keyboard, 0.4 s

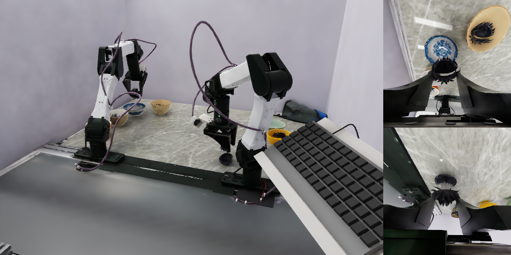R 142 511 1016, 0 100 1, 40 -1 92, 61. L -297 446 1509, 3 97 24, 99 0 -14, 62. Camera 592, 0 40 92, 100 0 0

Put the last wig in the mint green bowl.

R> x7 L> a3 f2 w2 x7
